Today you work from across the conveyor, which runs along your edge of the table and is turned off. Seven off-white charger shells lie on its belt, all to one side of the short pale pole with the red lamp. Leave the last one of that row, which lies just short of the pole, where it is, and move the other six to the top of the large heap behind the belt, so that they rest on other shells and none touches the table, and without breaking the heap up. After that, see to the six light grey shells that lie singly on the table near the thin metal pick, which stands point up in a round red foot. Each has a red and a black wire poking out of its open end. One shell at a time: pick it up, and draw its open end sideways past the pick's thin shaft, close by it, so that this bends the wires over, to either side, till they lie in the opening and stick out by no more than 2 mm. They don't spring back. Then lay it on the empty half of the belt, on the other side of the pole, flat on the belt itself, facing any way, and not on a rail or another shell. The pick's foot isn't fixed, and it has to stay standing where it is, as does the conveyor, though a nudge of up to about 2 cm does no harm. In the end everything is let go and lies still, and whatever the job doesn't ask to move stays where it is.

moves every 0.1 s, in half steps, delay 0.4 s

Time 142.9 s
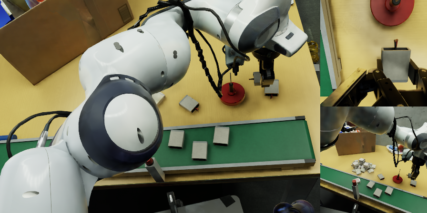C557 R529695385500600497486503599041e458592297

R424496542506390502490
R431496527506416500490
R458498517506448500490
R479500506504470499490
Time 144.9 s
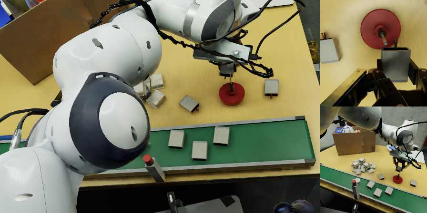C557 R508695396501600500405501531041e452589297

R526496492
R525496489
R525498488
R520498492
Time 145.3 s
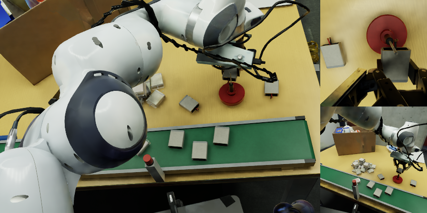C557 R510696393501600499405501531041e451587297

R516498497
R511496499
R510498501
R508498501
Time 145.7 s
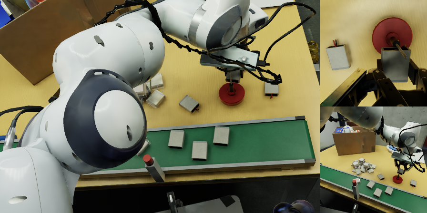C557 R512696391501600499405501531041e452586297

R508498501
R508498501
R506498502
R504500501
hold
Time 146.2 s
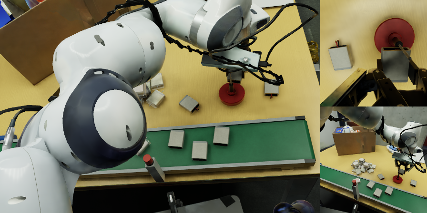C557 R513696391501600499405501531041e452586297

R497500503
R497500503
R497500503
hold
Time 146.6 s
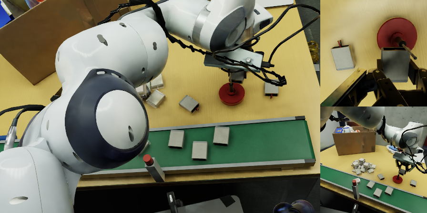C557 R514695390500600500405500531041e452586297

hold
hold
hold
hold
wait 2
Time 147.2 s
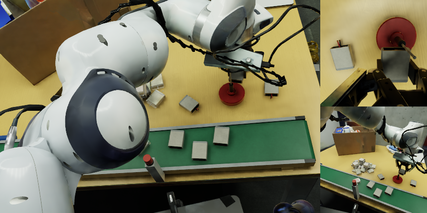C557 R514695391500600500405500531041e452586297

hold
R514502496
R524502491
R539502486
R546504482
R571506471
R591506461
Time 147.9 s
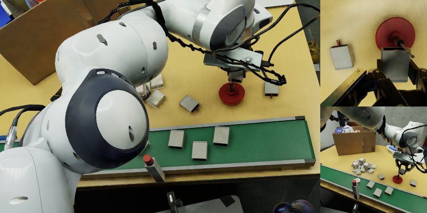C557 R514695391500600500405500531041e453586297

R585500438501496503490
R570496418501492503490
R520490386501482503490
R471482361503476503490
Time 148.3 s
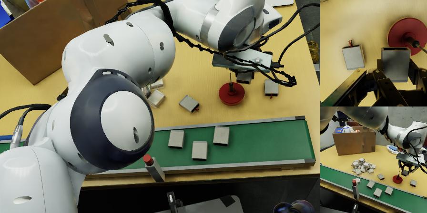C557 R521695388501600499405501532041e455586296

R428478340503470503490
R398476323503466503490
R384480314501466503490
R379486311503468503490
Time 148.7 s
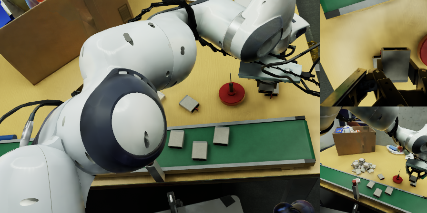C557 R533696375501600499403501525041e456580295

R394502335503478503490
R412518362503486503490
R438528409503492503490
R461534448506494502490
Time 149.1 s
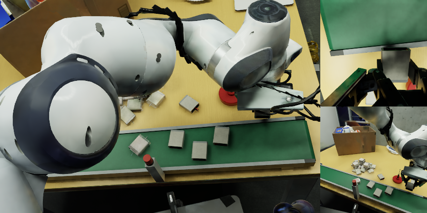C557 R522695353501600498400502509041e448565290

R478520478506496500490
R488508492506496500490
R496498499504498499490
R497496501
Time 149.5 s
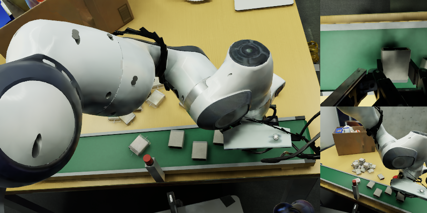C557 R513699337500600497400500504041e443557285

R497496501
R497496501
R497494501
R496494499
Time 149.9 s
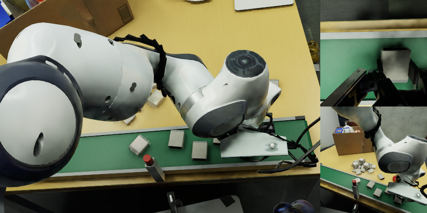C557 R511701336499600498400499503041e443557285

R494492498
R495494496
R497498497
hold
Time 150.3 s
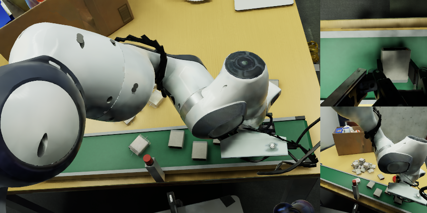C557 R512701336500600499400500503041e443556285

hold
R503502499
R504502499
R504502499
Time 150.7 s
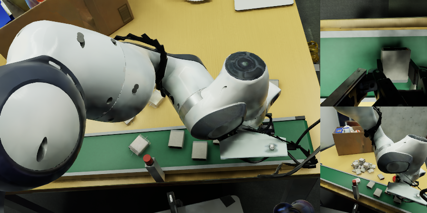C557 R511700336499600500400499503041e444555284

R504512499
R504524501
R504522501501500498514
R504520501501500498509
R506516502501500498509
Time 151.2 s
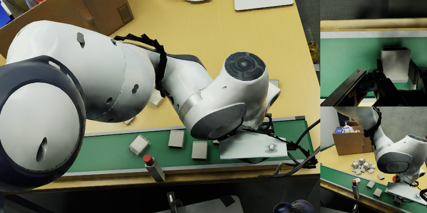C557 R511700336499600500400499503041e444555284

R505512504
R503510503
R503510503
R503510503
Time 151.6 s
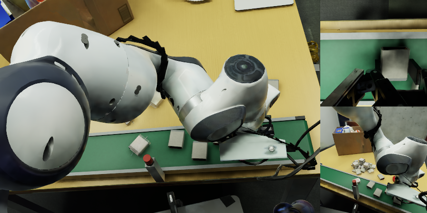C557 R511702335499600500400499502048e445555284

R503508503
R502506505
R502502507
R502500507
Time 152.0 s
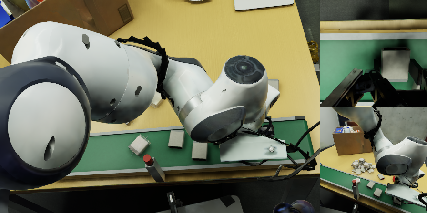C557 R511702335500600500400500502050e445556284

R501498504
hold
R501476503
R501452504
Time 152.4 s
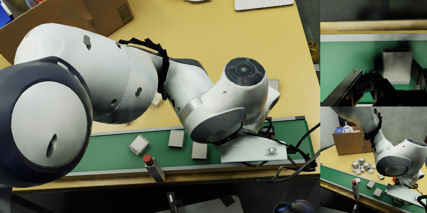C557 R511703335500600500400500503050e445557285

R519436536498502499518
R531424563497504501518
R549438603498508499515
R565458630499512497506
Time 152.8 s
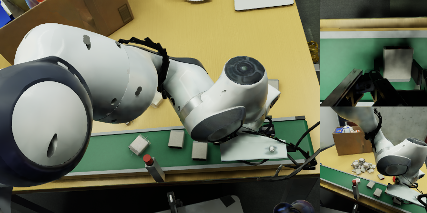C557 R512702337501600501400501502050e444557285

R580484644496516494500
R592506650492518493500
R600520653491518490500
R603528656491518490500
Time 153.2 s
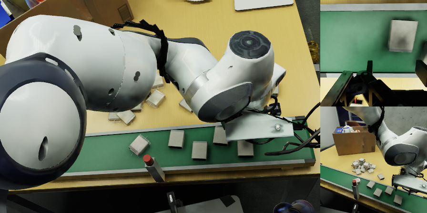C557 R517692350501600504400501503068e446559286

R591548637491516490500
R578568618491514490500
R553584575490510492500
R532590543492508493500
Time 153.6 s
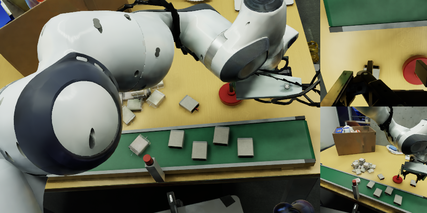C557 R529690373504600505401504510068e453572292

R516566520493506496500
R508536509492506497500
R504508506494506498500
R505494504494506498500
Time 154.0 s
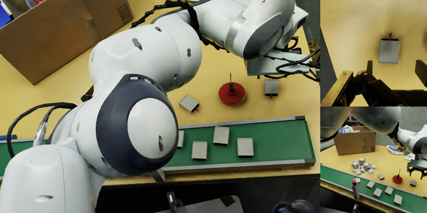C557 R538700387507600504401507515068e463591296

R505490498494506498500
R504492493494506500500
R505496491494504498500
R503500492
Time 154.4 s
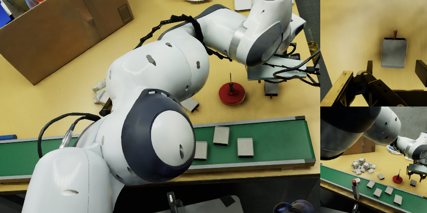C557 R538705389508600503401508515068e466599296

R501504496
R499504497
hold
hold
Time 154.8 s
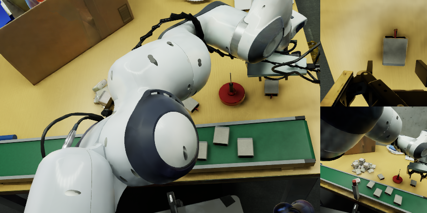C557 R539704388509600501402508516068e467599296

hold
hold
R497518497500504500500
R494540494500506500500
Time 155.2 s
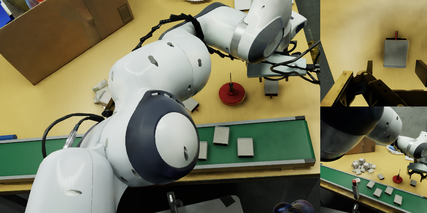C557 R539704388509600500402509517068e467600296

R492552491
R492558493
R496540501
R500522506
R501508509
R502500511506502500500
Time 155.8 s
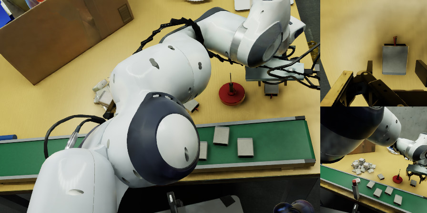C557 R538709386508600498402509519068e467601296

R502498511506502500500
R503500510
R502500507
R499502504
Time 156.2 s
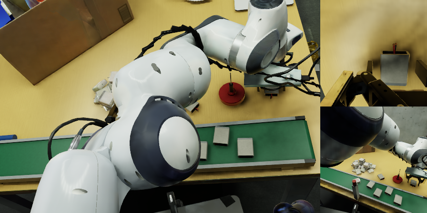C557 R538713385509600498402509519068e467604296

hold
hold
hold
hold
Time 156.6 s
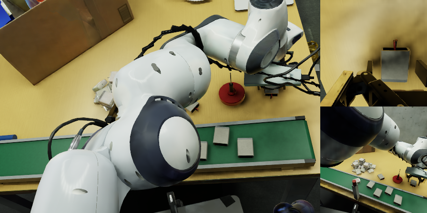C557 R538712387509600500402509520068e467604296

hold
hold
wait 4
R498498499500498500460
R498498499500498500460
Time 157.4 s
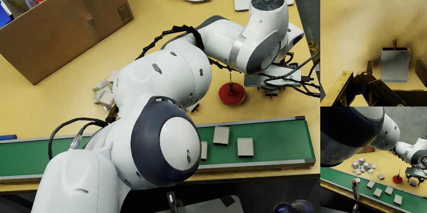C557 R538713387509600500402509520068e467604296

R498498499500498500460
R499498497500498500460
R501500496498500499460
R502502494498500499460
R502502494498500499460
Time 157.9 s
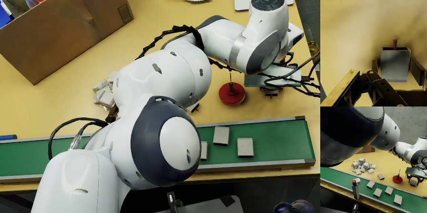C557 R538713387509600501402508520045e467604296

R502502494498500499460
R502502494
R502502494
R502502494
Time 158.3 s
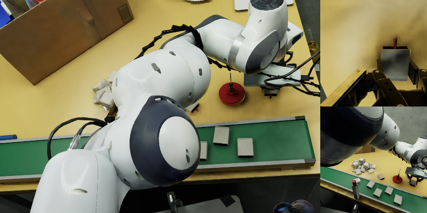C557 R538713387509600501402508519041e466603296

R501502496
R501502496
R501502496
R501480496
R501458496
R492422504498502499490
R482384517500504500490
R454382537499508502490
R432394551499510504490
R400430559499516502490
R379460562498520499490
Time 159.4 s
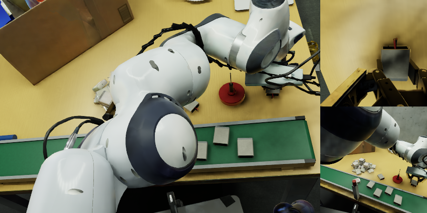C557 R539708387510599500402510520041e465600296

R376480548499518497490
R383488532499516497490
R413488515499514497490
R437484504499512497490
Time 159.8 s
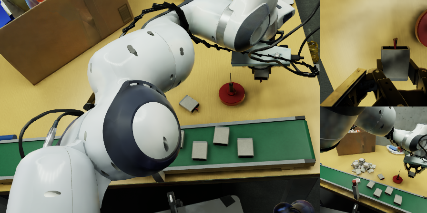C557 R526696394507600501403507524041e459594297

R469478504501510498490
R490474505503510499490
R499474508504508499490
R503476510505508498490
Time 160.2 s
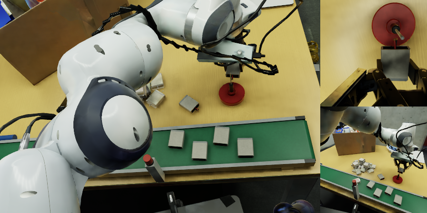C557 R510697397508600498404508527041e451593298

R500478513505506498490
R497480514505506498490
R495482513
R497486509
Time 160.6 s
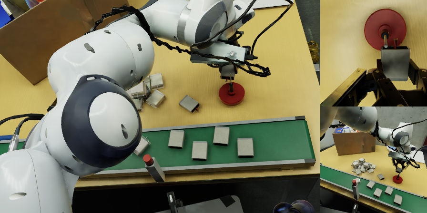C557 R509697396508600498405508529041e449591298

R499494504
hold
R503502497
R503502497
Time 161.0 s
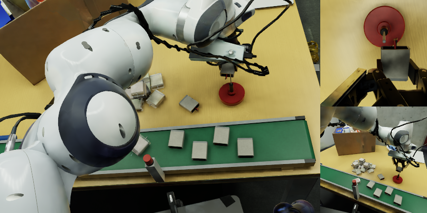C557 R508694398508600500405508531041e448590298

R503502499
hold
hold
hold
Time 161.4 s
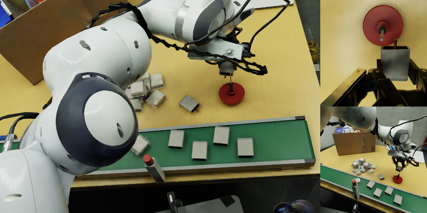C557 R508694398509600500406509532041e448590298

R500502494500504500490
R499504485500508500490
R503504480499508502490
R506502477499506502490
R511498480
R516496484
R519496487
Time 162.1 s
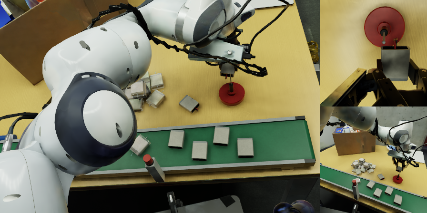C557 R509695397509600499406509533041e448589298

R521498488
R519498487
R516498484
R510498489
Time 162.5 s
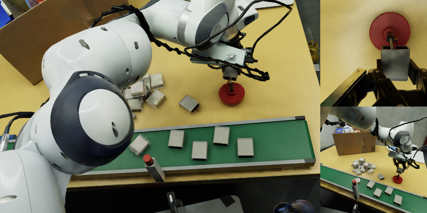C557 R511695393510599498407510536041e447588297

R506498494502496505490
R501498498502496505490
R500498500502494505490
R497498501502494505490
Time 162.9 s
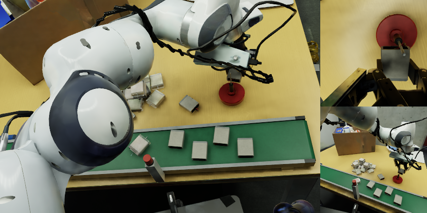C557 R514695391511599498408511537041e447587297

R497500501502494505490
R497500501502496505490
hold
hold
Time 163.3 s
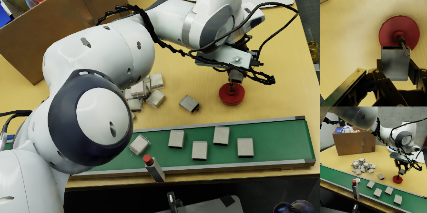C557 R514695391511599498408511537041e447587297

hold
R510502497
R519502494
R532502488
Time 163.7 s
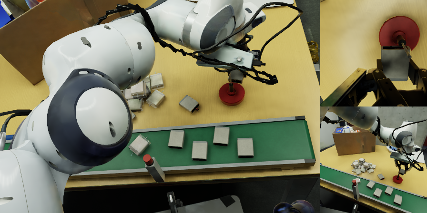C557 R514695391509600499407509535041e448586297

R539502484
R559500476
R574500470
R575498441500494500490
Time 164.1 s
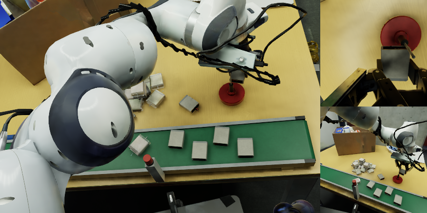C557 R516695390509600499407509535041e449586297

R568496413500488500490
R536492377500476500490
R502486351500464500490
R470482333499460502490
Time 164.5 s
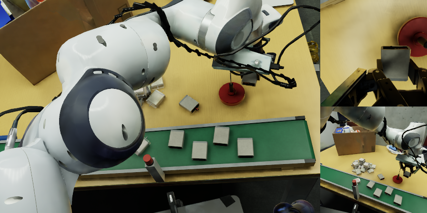C557 R525695386509600499407509535041e452585297

R450480324499460502490
R446494348501472503490
R454510374501482503490
R470520422501492503490
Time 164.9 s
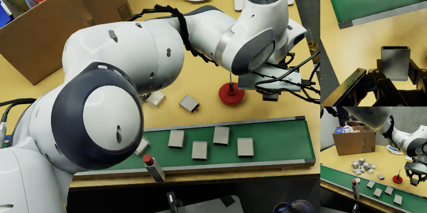C557 R534695367510599500402510519041e452575294

R486526459
R501516490
R511504506
R518496510505502498490
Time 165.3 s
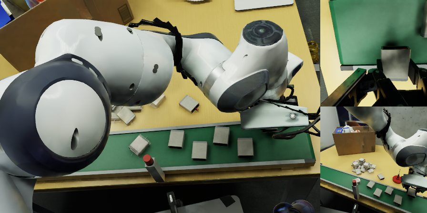C557 R527698347508600500401508507041e447564289

R521492512506502496490
R522492510505502498490
R518494508
R512496508
